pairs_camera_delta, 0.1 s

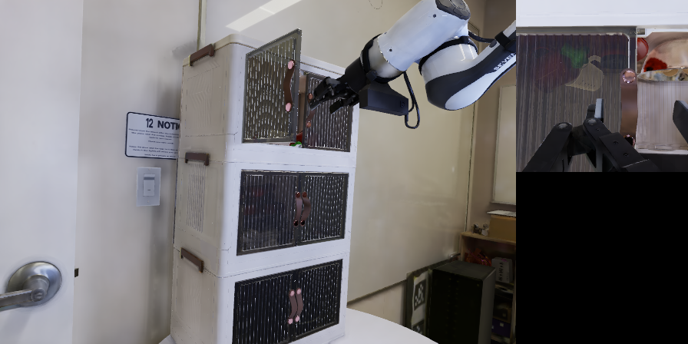R 163 -164 808, -49 36 80, -86 -2 -52, 66. Camera 540, 5 -100 -3

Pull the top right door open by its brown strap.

position x=-11 y=+3 z=+18 rotation rx=+0.5 ry=-1.4 rz=+0.4 grip=+1
